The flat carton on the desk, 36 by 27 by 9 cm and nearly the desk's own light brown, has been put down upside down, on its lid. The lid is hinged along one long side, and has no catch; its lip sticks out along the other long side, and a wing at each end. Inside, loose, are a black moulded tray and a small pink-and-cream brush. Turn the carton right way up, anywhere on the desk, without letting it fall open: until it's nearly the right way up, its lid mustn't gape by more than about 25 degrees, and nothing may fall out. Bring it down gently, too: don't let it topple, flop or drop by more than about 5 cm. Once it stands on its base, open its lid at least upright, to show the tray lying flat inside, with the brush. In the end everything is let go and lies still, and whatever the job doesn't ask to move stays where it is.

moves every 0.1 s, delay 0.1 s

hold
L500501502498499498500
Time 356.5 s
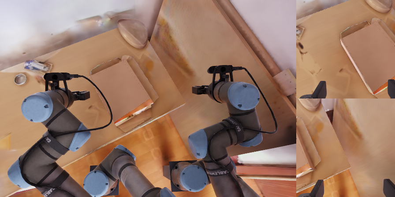C572 R568696334497589545600499508088 L429695324499589546600498506088

L499501505495497497500
L499502509491496495500
L498503512489495494500
L499506516486494494500
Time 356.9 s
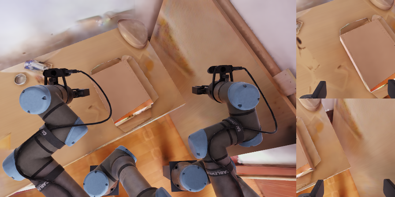C572 R568696334497589545600499508088 L428696326501592540599494510088

L499508520484492494500
L501511525481491496500
L502514529479490497500
L506518535477491500500
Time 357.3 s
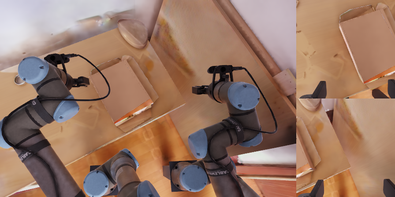C572 R568696334497589545600499508088 L428699333505598521597491521088

L509522539476491503500
L514527544476491507500
L519532547476491511500
L526537550477492515500
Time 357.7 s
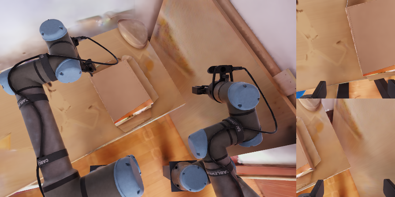C572 R568696334497589545600499508088 L431707348500600491594503534088

L533542551478494518500
L540547551481496521500
L548552551484498524500
L554556548487501527500
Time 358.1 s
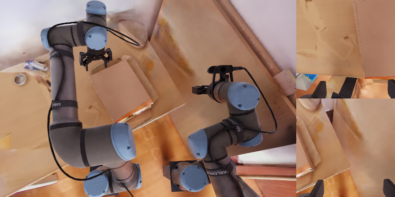C572 R568696334497589545600499508088 L441720364483593467589529536088

L561560545490503529500
L566563540493505529500
L569564534497507528500
L571565527500509527500
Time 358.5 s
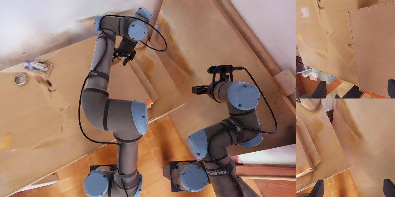C572 R568696334497589545600499508088 L465743382449574456571565527088

L572565521502511526500
L570563514504511524500
L566561508505512521500
L561557503506512519500
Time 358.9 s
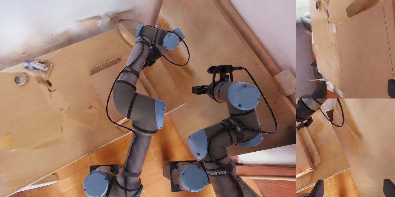C572 R568696334497589545600499508088 L490766390423554466550584521088

L555551500506512516500
L547544497506510513500
L537536496506509509500
L527527496504507506500
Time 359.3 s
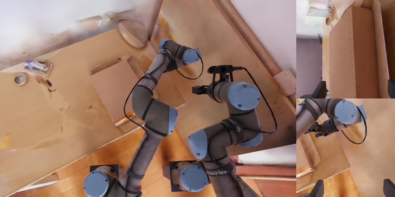C572 R568696334497589545600499508088 L509784390410539481535591521088

L517517497503504504500
L508508498
L502503499
hold
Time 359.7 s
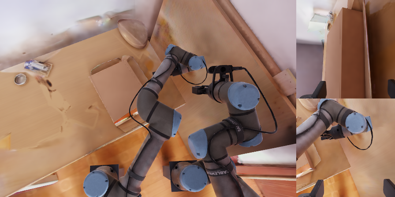C572 R568696334497589545600499508088 L515789389408536486532592523088

hold
hold
hold
L496503500500500500460
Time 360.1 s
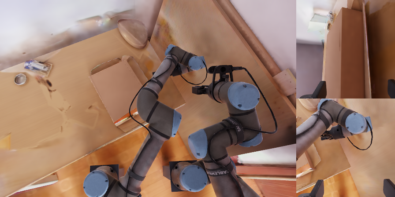C572 R568696334497589545600499508088 L515790389408535486532592523088

L492506499500500500460
L489509499500500500460
L490510499500500500464
L491511500500500500480
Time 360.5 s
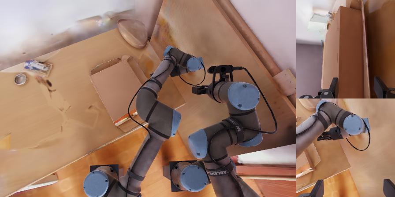C572 R568696334497589545600499508088 L512792389407535486532592523051

L492512500500500500488
L491512500
L492512499
L491511499
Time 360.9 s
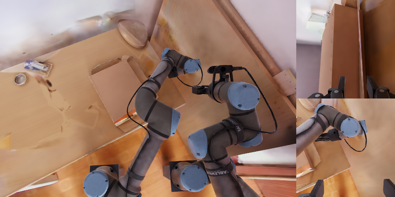C572 R568696334497589545600499508088 L509797388407535486532592522035

L491511500
L489509500
L488508499
L487506498
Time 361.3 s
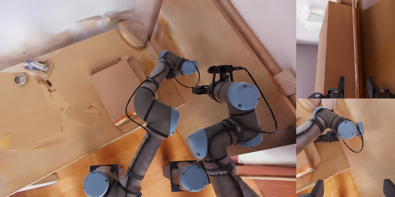C572 R568696334497589545600499508088 L506801388407535486532592522035

L486505499
L485504499
L485504499
L488504499
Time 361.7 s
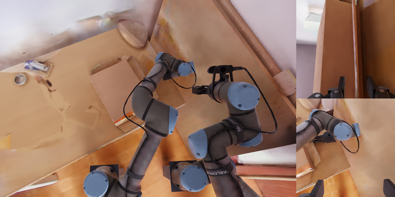C572 R568696334497589545600499508088 L501803387407535486532592522035

L490503499
L493501499
L495500499
L498500501500500500465
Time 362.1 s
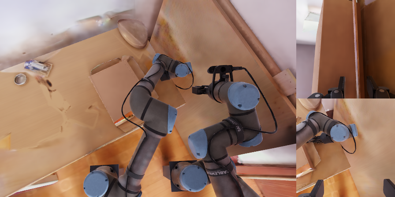C572 R568696334497589545600499508088 L498804387407535486532592522035

L499500501500500500465
L499500501500500500466
L499500500500500500482
L500500500500500500494
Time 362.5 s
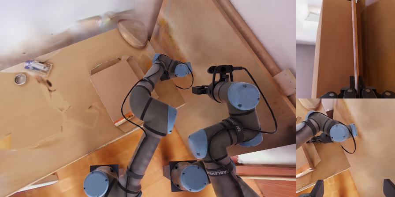C572 R568696334497589545600499508088 L498804387407535486532592522006

L500500500500500500495
L500499500500500500495
L500500500500500500495
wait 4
L498485499503500495495
L496470498506500490495
L491450494509500484495
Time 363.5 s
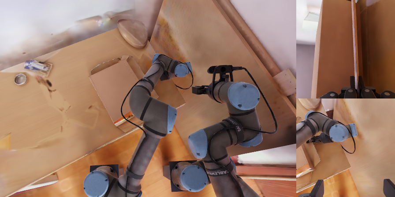C572 R568696334497589545600499508088 L497802387409538487535591524005

L488443493510501482495
L480440488510502482495
L476443486510503483495
L482464489506502490495
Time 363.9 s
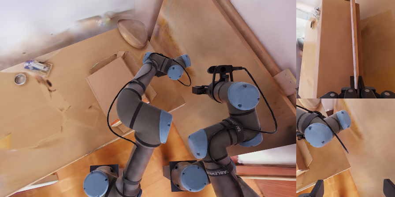C572 R568696334497589545600499508088 L492782384419558495553577534005

L493483495503501495495
hold
hold
hold
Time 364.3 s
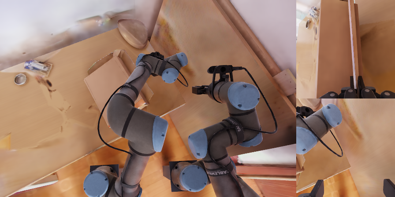C572 R568696334497589545600499508088 L489775382423564498559572537005

hold
L491490496502500497495
L483479492504500493495
L471469487506500490495
L467467485506500489495
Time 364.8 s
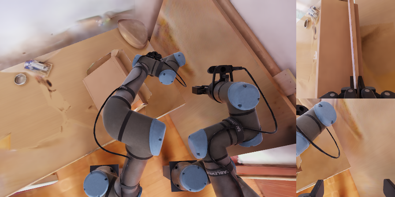C572 R568696334497589545600499508088 L485771380426568500562568539005

L458464483508500486495
L455461482509500484495
L455459483510500482495
L459459485510500481495
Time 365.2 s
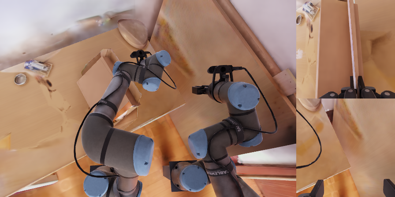C572 R568696334497589545600499508088 L473760374437577507571554544005

L469463490511500480495
L478467494512500480495
L490473499512500480495
L495477501512500480495
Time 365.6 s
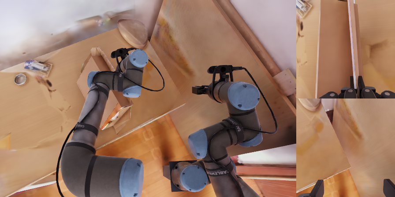C572 R568696334497589545600499508088 L461745369460589520582526550005

L500483502511500479495
L500486501512500479495
L501490501511500480495
L501492501512500480495
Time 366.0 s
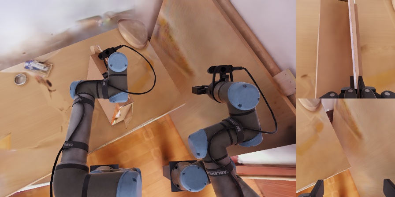C572 R568696334497589545600499508088 L460739370484593533585496552005

L501495502511500480495
L501497501512500479495
L500499501507500487495
L501500500503500494495
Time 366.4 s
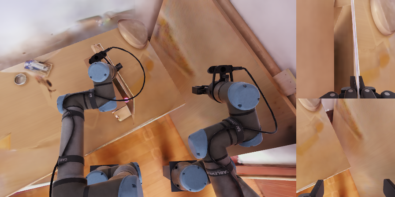C572 R568696334497589545600499508088 L461737370506588547581468550005

hold
hold
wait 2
L495499498501500499495
L490497495502500497495
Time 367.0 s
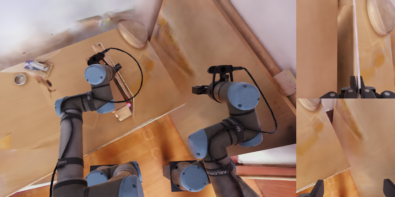C572 R568696334497589545600499508088 L461737370508588548580466549005

L485496492503500495495
L485496492503500495495
L486496492503500495495
L489497493502500496495
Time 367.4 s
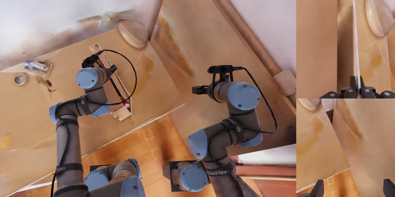C572 R568696334497589545600499508088 L456736368513585551578460548005

L488497492502500496495
L488497492502500497495
L486497491503500496495
L486498492503500496495
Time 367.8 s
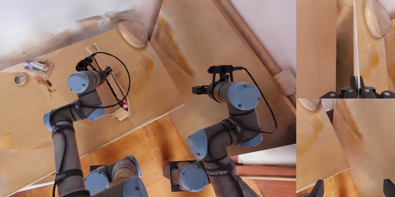C572 R568696334497589545600499508088 L452735365517583553576455547005

L486498491503500496495
L488498492502500497495
L487499492502500497495
L487500492502500496495
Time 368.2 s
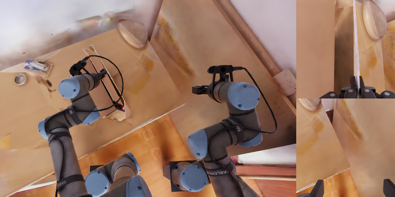C572 R568696334497589545600499508088 L448734362520581556574450545005

L485500491502500496495
L486500491502500496495
L486500491502500496495
L487500492502500497495
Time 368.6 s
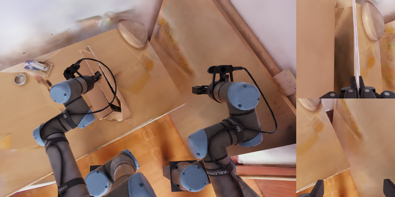C572 R568696334497589545600499508088 L442733359525578558571445543005

L487500492501500497495
L487501492502500497495
L486502491502499496495
L486502491502499496495
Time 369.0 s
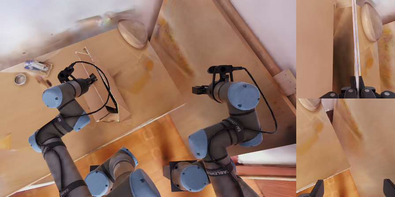C572 R568696334497589545600499508088 L437733356528575560569441542005

L486502491502500496495
L487502492502500497495
L487502492502500497495
L487503492502500497495
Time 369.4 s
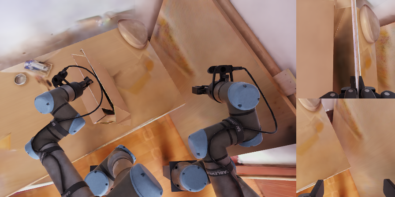C572 R568696334497589545600499508088 L432734353531572562566437541005

L486503491502500496495
L486504491502500496495
L486504491502500496495
L487504492502500497495
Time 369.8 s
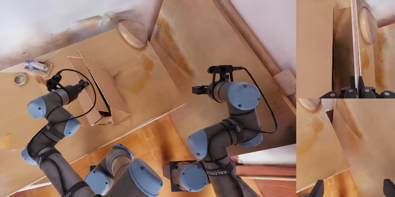C572 R568696334497589545600499508088 L427734351534569564563433539005

L487504492502500497495
L487505492502500496495
L486506491502500496495
L487507491502500496495
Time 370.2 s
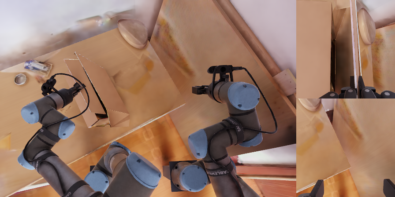C572 R568696334497589545600499508088 L423735348537566566560429537005

L487506491502500496495
L487506492502500496495
L487507492501500496495
L487507492502500496495
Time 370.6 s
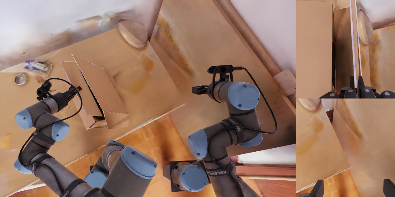C572 R568696334497589545600499508088 L418737345540562568557425535005

L486507492502500496495
L486507492502500495495
L487508492502500495495
L487507492502500496495
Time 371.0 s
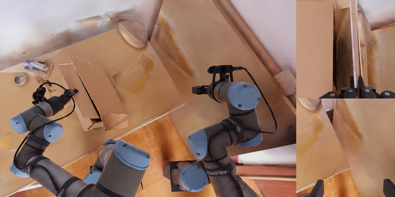C572 R568696334497589545600499508088 L413739342543558569553421533005

L487508492503500496495
L487508492502500496495
L487509492503500495495
L487509492502500495495
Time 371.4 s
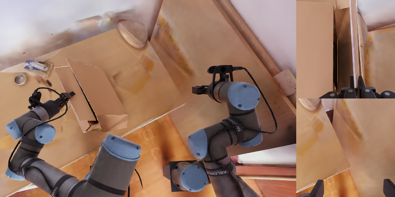C572 R568696334497589545600499508088 L409742339546553571548418530005

L487509492503500495495
L488509492502500495495
L492506495502500497495
L492506495502500497495
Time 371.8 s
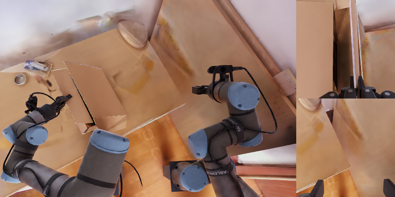C572 R568696334497589545600499508088 L405745337549548573543414527005

L491507495502500497495
L488510493503500495495
L488510493503500495495
L488510493503500495495
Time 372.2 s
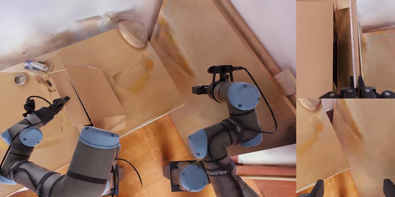C572 R568696334497589545600499508088 L401747335551543574539411524006

L490508494502500496495
L490509494502500496495
L489510494503500496495
L488511493503500495495
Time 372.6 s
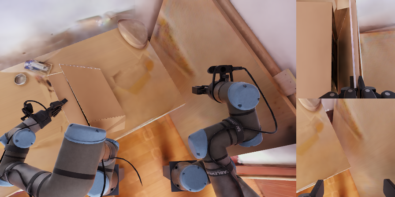C572 R568696334497589545600499508088 L398750332554538576534408522006

L489511493503500495495
L491509494502500496495
L491509494502500496495
L490510494502500496495
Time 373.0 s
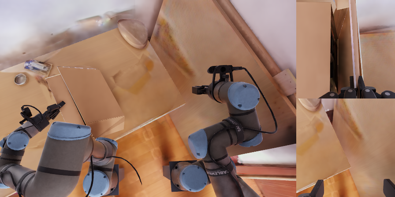C572 R568696334497589545600499508088 L394754330556532577528406518006

L489511493503500495495
L492509495502500497495
L491508495502500497495
L490508495502500497495
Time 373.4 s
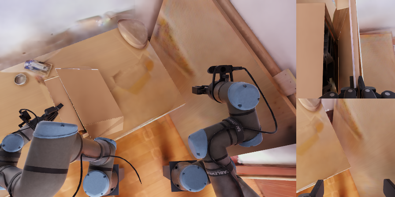C572 R568696334497589545600499508088 L391757328557527578524404516006

L491508495502500497494
L492506495501501497494
L492505495501501498494
L490504494
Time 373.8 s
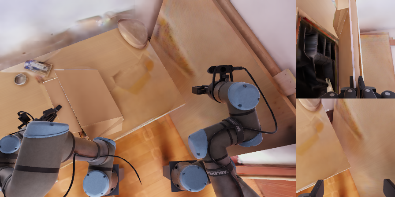C572 R568696334497589545600499508088 L388760327558523578520403514006

L491503495
L499490499499499502494
L507479504497499505494
L518462510495500509494
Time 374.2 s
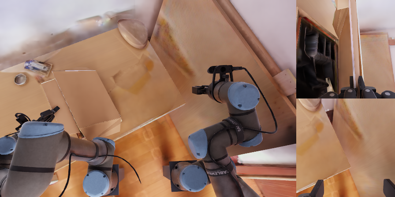C572 R568696334497589545600499508088 L386759325558523578521403514006

L524456514494500511495
L530453517492500514495
L531456517491500516495
L534460519490500518495
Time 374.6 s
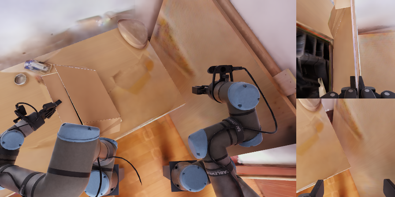C572 R568696334497589545600499508088 L394743331554538575534409522005

L535462519490500518495
L538466521490500518495
L539468521490500518495
L530478517492500513495
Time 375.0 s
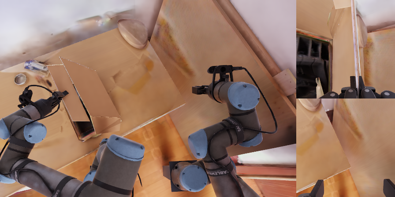C572 R568696334497589545600499508088 L407730338543558569553422533005

L521487511495500509495
L512493507497500505495
L512493507497500506495
L513493507497500505495
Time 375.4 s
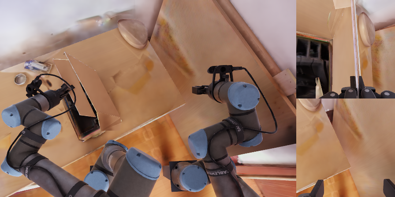C572 R568696334497589545600499508088 L414725342536568565562431538005

L513493507497500506495
L512493506497500505495
L511494506497500505495
L512494507497500505495
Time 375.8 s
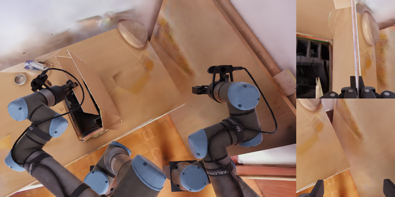C572 R568696334497589545600499508088 L419722345531572562566437541005

L513494508498500506495
L513494508497500506495
L513494507497500505495
L513494507497500505495
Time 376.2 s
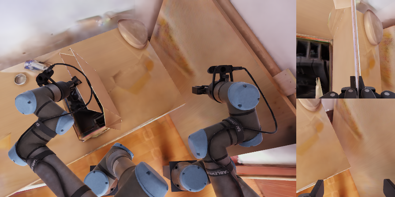C572 R568696334497589545600499508088 L423720348526576559570443543005

L511495507498500505495
L511496507498500505495
L512496508497500505495
L514496508497500505495
